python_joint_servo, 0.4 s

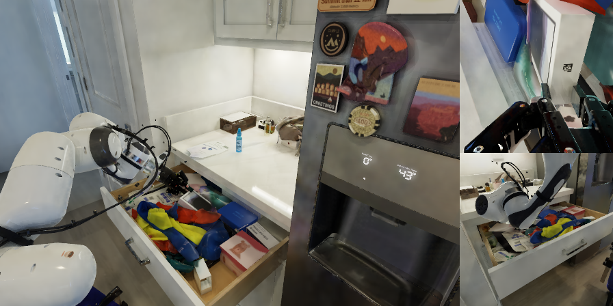R joints 38 60 -11 -72 -47 106 35, 685 171 -101, 23 -80 -56, -20 52 -83, 27. Camera -82 -460 581, 79 43 -45, 48 -88 0
arm.servo_j([0.656, 1.046, -0.188, -1.252, -0.819, 1.854, 0.607])
arm.gripper.move(0.027)

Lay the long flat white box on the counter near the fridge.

arm.servo_j([0.699, 0.993, -0.200, -1.260, -0.841, 1.801, 0.615])
arm.gripper.move(0.000)
